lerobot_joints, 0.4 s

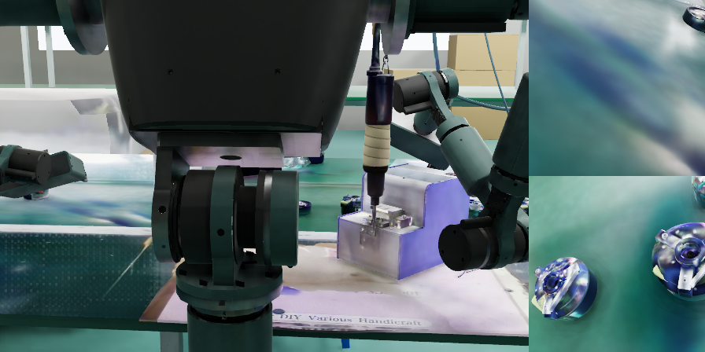R joints 126 -101 61 114 -20 -81 -134, 460 -280 132, 78 10 -61, -20 -90 -40, 86. L joints -74 -98 105 -138 23 32 -24, 404 417 89, 94 0 -35, 10 -96 27, 86. Camera -778 -96 366, 97 8 -21, 8 -100 0
{"right_j1.pos": 126.1, "right_j2.pos": -101.0, "right_j3.pos": 61.4, "right_j4.pos": 113.7, "right_j5.pos": -20.1, "right_j6.pos": -80.7, "right_j7.pos": -134.2, "right_grip.pos": 100, "left_j1.pos": -74.1, "left_j2.pos": -97.8, "left_j3.pos": 104.9, "left_j4.pos": -138.1, "left_j5.pos": 23.0, "left_j6.pos": 31.6, "left_j7.pos": -24.2, "left_grip.pos": 100}

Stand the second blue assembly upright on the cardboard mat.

{"right_j1.pos": 132.7, "right_j2.pos": -98.5, "right_j3.pos": 54.0, "right_j4.pos": 105.0, "right_j5.pos": -17.3, "right_j6.pos": -72.7, "right_j7.pos": -142.5, "right_grip.pos": 100, "left_j1.pos": -74.1, "left_j2.pos": -97.8, "left_j3.pos": 104.9, "left_j4.pos": -138.1, "left_j5.pos": 23.0, "left_j6.pos": 31.6, "left_j7.pos": -24.2, "left_grip.pos": 100}
